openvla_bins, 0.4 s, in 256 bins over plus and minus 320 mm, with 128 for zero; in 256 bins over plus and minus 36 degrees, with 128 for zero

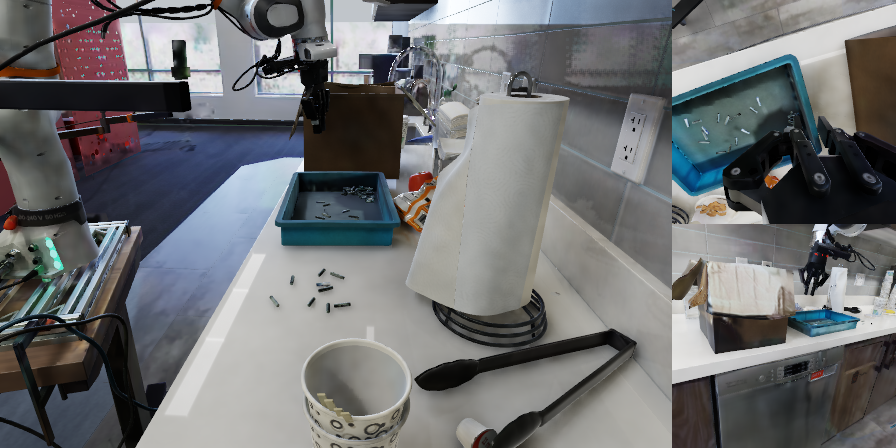R -44 -252 1089, 9 89 44, 35 -45 82, 26. Camera 380, 0 -92 -39

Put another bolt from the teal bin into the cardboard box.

126 150 122 120 107 127 75
